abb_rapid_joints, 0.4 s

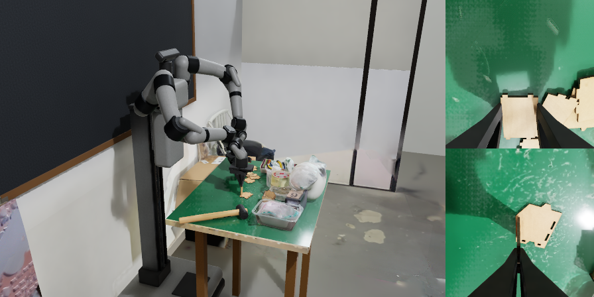R joints -46 36 -73 -112 -20 64 -64, 389 -77 57, 1 -2 -100, 100 4 1, 2. L joints -73 41 -110 -99 -91 -39 -22, 286 184 13, 7 7 -100, 69 72 10, 32. Camera 873 -1652 832, -32 88 -34, 94 34 0
T_ROB_R: MoveAbsJ [-46.1,36.2,-72.8,-111.7,-19.8,63.5,-63.5], vmax, fine, tool0;
T_ROB_R: g_MoveTo 2.3;
T_ROB_L: MoveAbsJ [-73.3,41.5,-110.0,-99.3,-91.2,-38.7,-21.6], vmax, fine, tool0;
T_ROB_L: g_MoveTo 31.5;

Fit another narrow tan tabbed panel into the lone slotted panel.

T_ROB_R: MoveAbsJ [-45.9,36.3,-72.7,-111.4,-19.8,63.0,-63.6], vmax, fine, tool0;
T_ROB_R: g_MoveTo 0.0;
T_ROB_L: MoveAbsJ [-73.0,41.2,-109.7,-98.5,-91.5,-38.3,-22.0], vmax, fine, tool0;
T_ROB_L: g_MoveTo 23.5;
